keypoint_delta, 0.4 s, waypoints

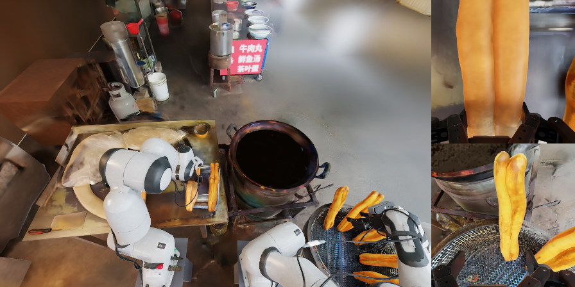R 723 974 282, -23 84 49, 95 8 31, 89. L -149 1100 524, 5 99 -9, 100 -6 -5, 71. Camera 1156, 0 78 62, 100 0 0

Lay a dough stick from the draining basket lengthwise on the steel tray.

R523536498493483526501476531 L500500500495500501504500500
